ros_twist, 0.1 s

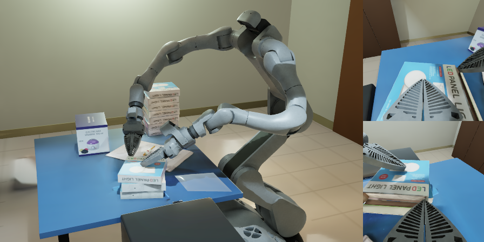R 628 59 105, 29 71 -64, 93 -37 1, 0. L 605 205 126, 77 -28 -57, -34 -94 0, 0. Camera 970 1691 872, -32 -88 -34, -94 34 0

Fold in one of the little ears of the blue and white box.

right_twist: {linear: {x: 0.016, y: 0.047, z: 0.005}, angular: {x: 0.00, y: 0.00, z: 0.00}}
right_gripper: {position: 0.000}
left_twist: {linear: {x: 0.000, y: 0.000, z: 0.000}, angular: {x: 0.00, y: 0.00, z: 0.00}}
left_gripper: {position: 0.000}
